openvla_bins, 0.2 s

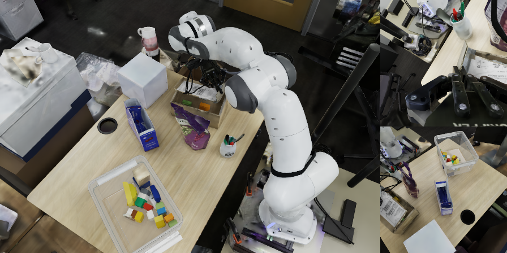R 127 -151 1280, 40 88 24, -89 31 34, 7. Camera 1163, 0 -55 -83

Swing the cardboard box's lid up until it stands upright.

130 120 125 121 117 126 21
